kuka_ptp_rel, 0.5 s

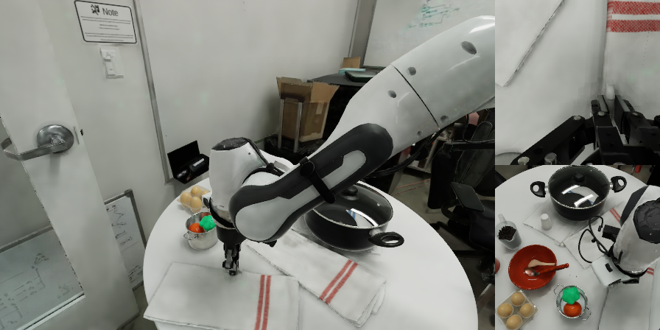R joints 11 76 4 -58 -7 133 -11, 724 186 23, -2 -1 -100, -47 88 0, 9. Camera 454 509 533, 51 -73 -46, -81 -58 1

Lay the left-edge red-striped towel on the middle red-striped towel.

PTP_REL {A1 0.89, A2 -15.13, A3 -0.78, A4 -19.09, A5 1.45, A6 4.38, A7 6.98}
GRIP(0.2)
